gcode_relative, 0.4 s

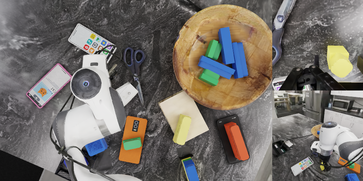R 479 317 33, 0 1 -100, -86 50 1, 70. Camera 499 204 972, -1 -1 -100, 25 -97 0

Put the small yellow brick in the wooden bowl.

G91 G1 X0.1 Y0.1 Z-0.8 A0.1 B0.1 C0.3 S29.7
